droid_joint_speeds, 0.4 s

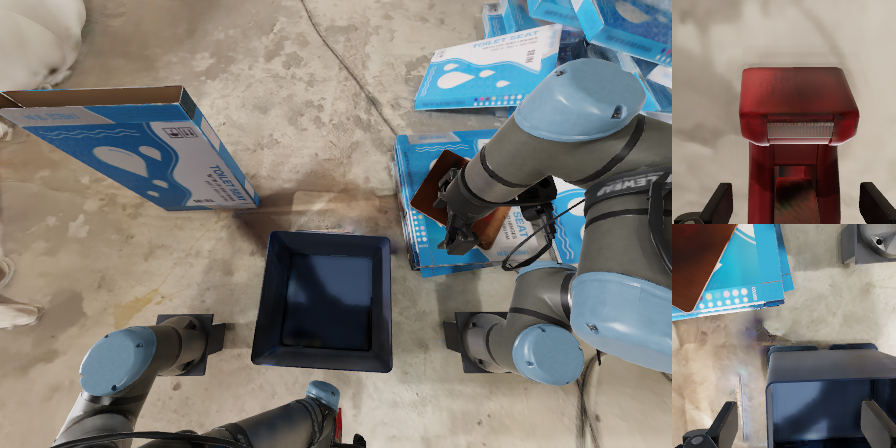R joints -28 -66 -112 -92 93 -204, 252 -220 497, -7 0 -100, -99 7 7, 87. L joints -195 -127 -117 -43 87 -11, -259 54 66, 2 28 -96, -100 6 0, 88. Camera 95 -2 968, 33 -1 -94, -1 -100 0

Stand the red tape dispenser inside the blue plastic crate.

[0.00, 0.00, 0.00, 0.00, 0.00, 0.00, 0.00, 0.00, -0.02, -0.01, 0.02, 0.00, 0.00, 0.00]
